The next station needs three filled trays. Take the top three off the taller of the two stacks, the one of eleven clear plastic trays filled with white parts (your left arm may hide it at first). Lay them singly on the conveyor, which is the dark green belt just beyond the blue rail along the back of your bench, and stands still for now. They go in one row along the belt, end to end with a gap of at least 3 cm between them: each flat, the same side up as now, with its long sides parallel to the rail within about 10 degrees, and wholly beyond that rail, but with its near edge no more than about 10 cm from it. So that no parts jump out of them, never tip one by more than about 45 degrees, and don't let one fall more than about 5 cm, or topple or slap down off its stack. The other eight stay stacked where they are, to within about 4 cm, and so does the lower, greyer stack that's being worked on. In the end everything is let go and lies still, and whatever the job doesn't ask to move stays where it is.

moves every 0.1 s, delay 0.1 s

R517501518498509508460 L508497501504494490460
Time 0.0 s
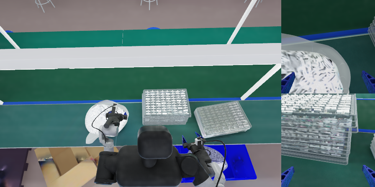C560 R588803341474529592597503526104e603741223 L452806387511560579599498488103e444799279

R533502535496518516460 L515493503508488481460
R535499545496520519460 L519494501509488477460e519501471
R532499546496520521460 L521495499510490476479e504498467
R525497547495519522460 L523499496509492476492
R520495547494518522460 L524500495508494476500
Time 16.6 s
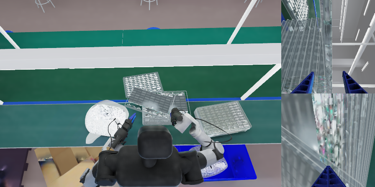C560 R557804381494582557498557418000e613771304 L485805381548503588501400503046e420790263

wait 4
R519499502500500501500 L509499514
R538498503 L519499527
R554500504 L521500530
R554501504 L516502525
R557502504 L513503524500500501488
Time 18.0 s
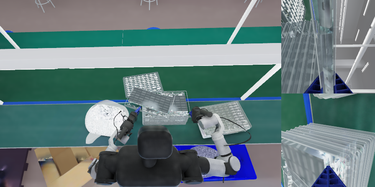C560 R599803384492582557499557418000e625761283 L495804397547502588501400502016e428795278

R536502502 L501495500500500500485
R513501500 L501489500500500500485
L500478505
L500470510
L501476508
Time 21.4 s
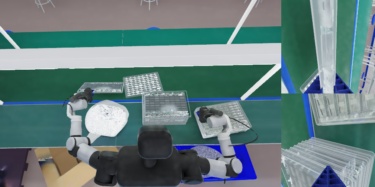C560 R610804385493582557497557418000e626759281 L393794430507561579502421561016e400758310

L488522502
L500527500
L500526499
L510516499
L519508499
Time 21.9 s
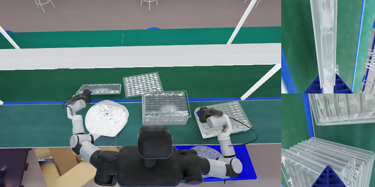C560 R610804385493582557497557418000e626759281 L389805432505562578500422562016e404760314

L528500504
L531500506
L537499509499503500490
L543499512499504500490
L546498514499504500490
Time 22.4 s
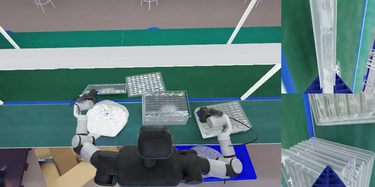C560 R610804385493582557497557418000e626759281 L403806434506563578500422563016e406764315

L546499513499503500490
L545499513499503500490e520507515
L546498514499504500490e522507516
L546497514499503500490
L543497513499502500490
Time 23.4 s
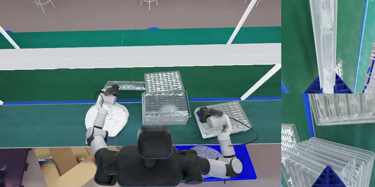C560 R610804385493582557497557418000e626759281 L449805445511565575503424565016e426768328

L549498505
L548498505
L547500505500502500490e532503509
L546501504e533501508
L547501504
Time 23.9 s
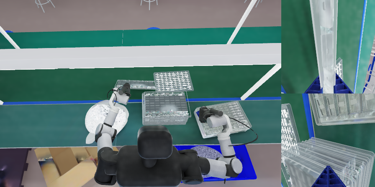C560 R610804385493582557497557418000e626759281 L473805447513565575504424565016e440768333

L546500505
L547500505
L546500505501501501490
L546500505
L536500504
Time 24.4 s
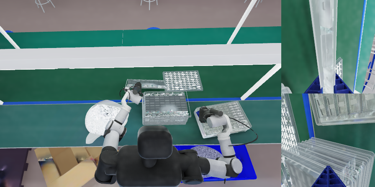C560 R610804385493582557497557418000e626759281 L497805449513564575505424564016e456764337

L525499503
L510500502e506489505
L503500501e499494503
L498500501
hold
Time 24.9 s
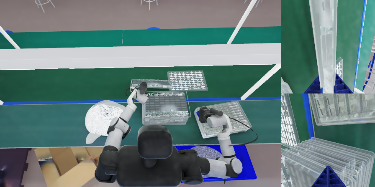C560 R610804385493582557497557418000e626759281 L506805450513564575505424564016e463760338

hold
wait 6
L479498502501500500490
L458496504503499500490
L445503506504497499490
L452509506506499498490
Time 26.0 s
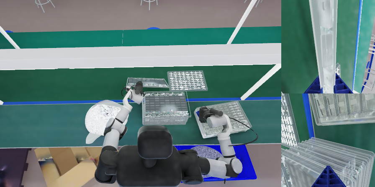C560 R610804385493582557497557418000e626759281 L492804452512561578505421561016e454763337

L453513507507499497490
L452516508507499497490
L452517509507499498490
L450519509506498498490
L461522506505498498490
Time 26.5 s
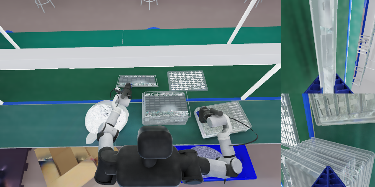C560 R610804385493582557497557418000e626759281 L471810457514550586502413550016e442769333

L472522504504499499490
L486523500503500500490
L489520500
L498513500501499499531
L499505501500499500531
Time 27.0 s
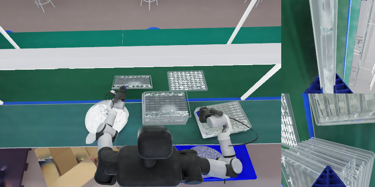C560 R610804385493582557497557418000e626759281 L461820458514544589500410544019e441769332

L500509497497496500524
L500514493495492501505
L501517490495490500500
L500516490495490499500
L500517490494490499500
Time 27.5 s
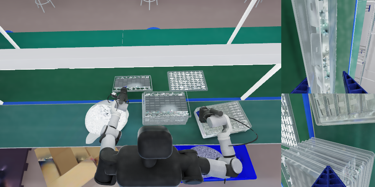C560 R610804385493582557497557418000e626759281 L461825456503548588498412548046e447773331

L500517490494490500500
L501517490495490500500
L500518490494490501500
L501518490494490501500
L501516491494491501500
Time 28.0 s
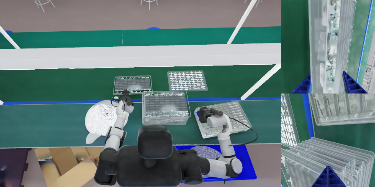C560 R610804385493582557497557418000e626759281 L460833451487555582490417555046e455775330

L502515488496495500500
L502511487
L502507484e487518485
L504500484e483518484
L504480489
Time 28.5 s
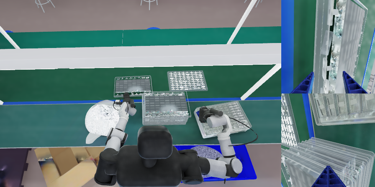C560 R610804385493582557497557418000e626759281 L461838445481559579486419557046e456777327

L504465494
L502473499
L501492499
L498505497
L499503498
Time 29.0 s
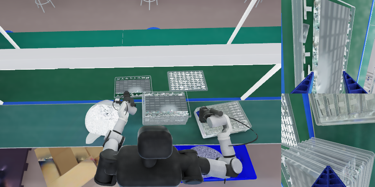C560 R610804385493582557497557418000e626759281 L462827443482558579487419557046e451781324

L499503498
L499503498
L499503499
L499502499
hold
hold
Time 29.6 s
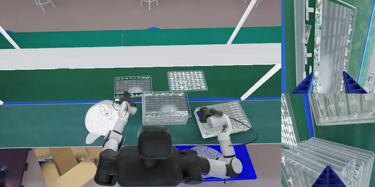C560 R610804385493582557497557418000e626759281 L462828443482559579487419557046e451781323

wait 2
R500502500 L510492493503504498500
R499504500 L520484487506509497500
R498508501 L521482476508512497500
R497511501 L518482469509514497500e464519464
R496511501 L514485460510515496500e457516456
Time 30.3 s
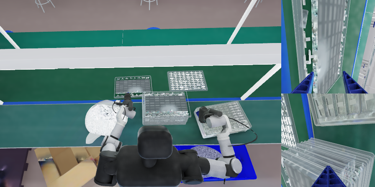C560 R610806385493582557497557418000e626760281 L468823436495553585490415552046e444787314

R495510502 L514485455512516497500
R496507502 L513488449512516497500
R497505502 L512488446512517497500
R480502501 L513489444512517497500
R461500500 L514490443513516497500
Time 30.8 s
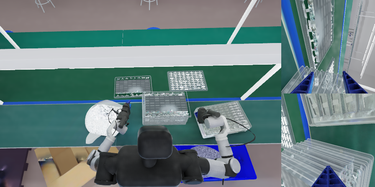C560 R608810385493582557497557418000e624762282 L473815412523533592498406534046e424792289

R449497497 L517491444514514498500e488496448
R450496495 L518492446514513499500
R449496494 L524490451515512500500
R449496494 L528490455516510501500
R450496495 L518495474509505500500
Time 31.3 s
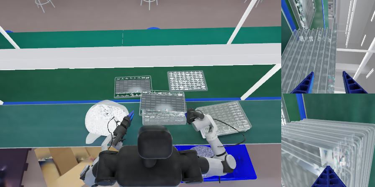C560 R586809383494582557496557418000e622767286 L483809385546507589501400507046e418790267

R452495495 L505502492
R470496498
R488497500
R498499501
R498500501
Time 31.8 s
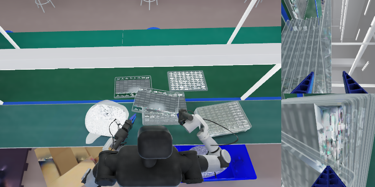C560 R572808382493582557497557418000e618770292 L486809381548503588501400503046e422791262

R498500501
R498499500
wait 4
R518496500 L509499511501496500500
R537493499 L519499523501491500500
R553491495 L519498526500493499500
R554490490 L513499523499497499500
R555489488 L509500523500499501488
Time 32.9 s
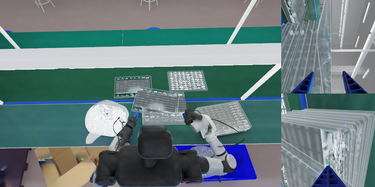C560 R585804380491581557498557418000e623765285 L492809388540503591501400503046e433796265

R556489487 L509500523500500500488
R556488487 L505501514500500500460
R556488487 L502500505500500500465
R534493493 L500500501500500500479
R513499497 L500500501500500500484
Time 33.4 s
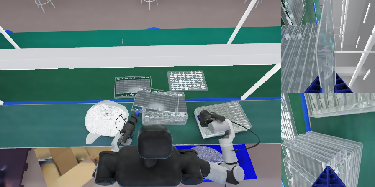C560 R610798374492581558498558418000e626758272 L495809395540503592501400502016e436798272

R502501498 L499494501500500500484
R502501498 L499488501500500500484
R502501499 L500476505
R502501499 L501465510
L502472507
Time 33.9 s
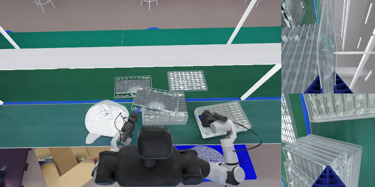C560 R611798374493581558497557418000e626758271 L494804397539504592502400504016e434797273

L503486502
L501497500
L501497500
L501497500
L501497500
L501497500
L501497500
L501498500
hold
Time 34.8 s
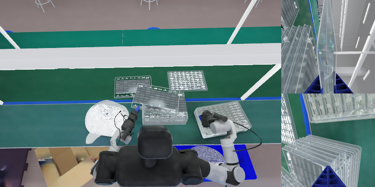C560 R612798374493582557497557418000e626758271 L495799398540503592502400502016e432796278

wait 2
L507495519494499500490
L515490539488499500490
L523483546488499500490
L526487543487499500490
L533491539487498500490
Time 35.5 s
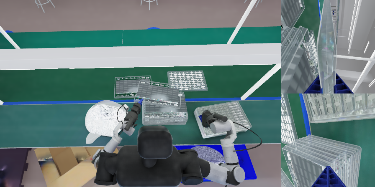C560 R612798374493582557497557418000e626758271 L502796412539518591500402519016e434794296

L536490537488497500490
L541494531487496499490
L542497528487495499490
L544502524487496498490
L544505522487496499490e541464536
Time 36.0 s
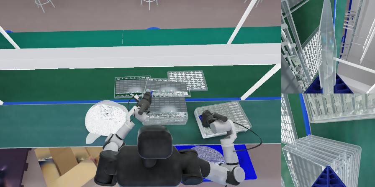C560 R612798374493582557497557418000e626758271 L523792428534538586497409541016e453785319

L539512518485497500490e534460534
Re499501499 L520508510492499502490e517473521
Re499501499 L502505503497499501490e500489509
Re500501499 L495504501e493495505
Re500501499 L498502501e494494505
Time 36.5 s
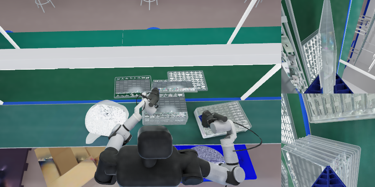C560 R612798373493582557498557418000e626758271 L535795433532550580494416555016e465772331

L513508506494499501490
Re500501499 L513507506494499501490e513478512
L508510506495500500490
Re500500499 L496510506497500501490e497487508
L497515505495500501490
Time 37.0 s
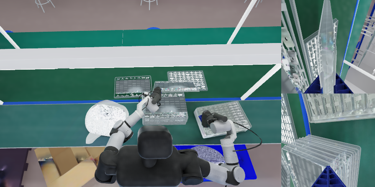C560 R612798373493582557497557418000e626758271 L540798434532556576494421561016e468765335

L499507505
L497505503
L497501502
L498500501
L498500501
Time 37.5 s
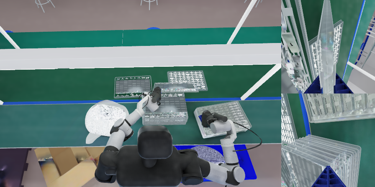C560 R612798374493582557497557418000e626758271 L540801435532559574495423563016e469762336

L498500501
L497501501
L498501501
hold
hold
hold
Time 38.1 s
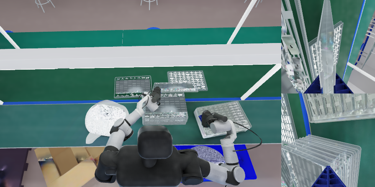C560 R612798374493582557497557418000e626758271 L539801436532559574495423563016e469762336

hold
L498507502498500500490
Re499501499 L498508502e501494503
L496512503496500501490
L490507502
L483503501
L474501499
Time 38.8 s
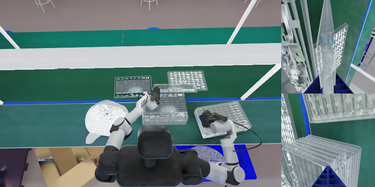C560 R612798374493582557497557418000e626758272 L537805437532562572495425567016e467760337

L470501497e464504503
L460502498e456503501
L454502498
L453503496
L453502496500499500490
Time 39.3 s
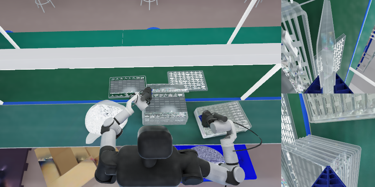C560 R612798374493582557497557418000e626758272 L518805436532562572495425566016e449763337

L458502496500495499490
L462502495501491498490
L464501493501491498490
L462502491501491498490
L461501489501491499490
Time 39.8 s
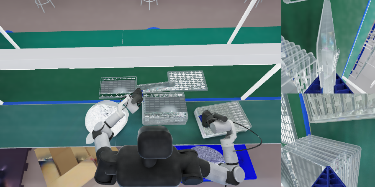C560 R612798374493582557497557418000e626758272 L498805434525560576485425564016e434767331

L462502485501491499490
L461501487502492498490
L459502489501493499490
L455503496501496501490
L454503501
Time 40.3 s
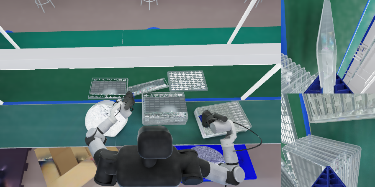C560 R612798374493582557497557418000e626758272 L478805429516558580475424560016e421771323

L452503503501500502490
L450504504501500503490
L459504504
L470503503
L486502501
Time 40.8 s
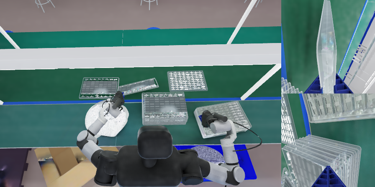C560 R612798374493582557497557418000e626758272 L457806431515557581477423559016e411766317

L492502500
L497501499
L497501500
L498501500
L498501500
L498501500
L498501500
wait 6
L516500513503502503490
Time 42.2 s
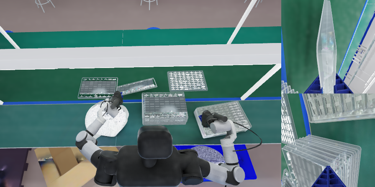C560 R612798374493582557497557418000e626758272 L455807431515557581477423559016e411766318

L532500526506504506490
L536503538507506506490
L524507545508507507490
L513513548507506508490
L513515547507506507490
